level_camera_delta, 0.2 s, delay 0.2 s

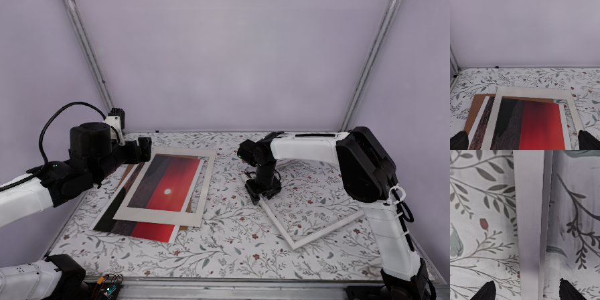R 119 622 479, 0 100 0, 91 0 40, 53. L -278 383 512, 9 29 95, 100 -5 -8, 89. Camera 650, -1 63 77, 100 2 0

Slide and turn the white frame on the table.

R501504499500500500499 L500500500
